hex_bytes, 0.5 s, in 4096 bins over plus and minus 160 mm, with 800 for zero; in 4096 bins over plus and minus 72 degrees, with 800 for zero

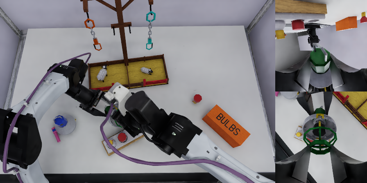R -43 674 178, -58 70 42, 60 2 80, 41. L -113 769 227, 68 68 -29, 49 -12 87, 36. Camera 899, -2 93 37, 100 2 0

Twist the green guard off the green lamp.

5E79027857B771C852FFF7F87FD7F5800800800FFF
